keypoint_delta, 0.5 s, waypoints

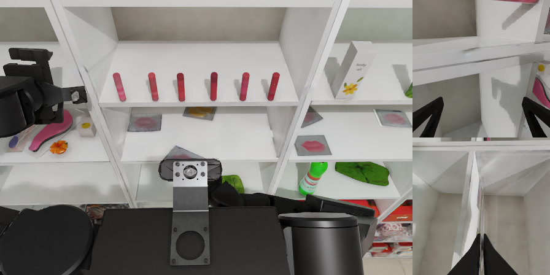R -33 676 443, -69 11 72, -8 -99 7, 3. L -317 377 476, 1 36 93, -2 93 -36, 99. Camera 715, 1 76 65, 100 -1 0

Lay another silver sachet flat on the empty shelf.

R633496438517509513517518514 L500500500500496502500504498
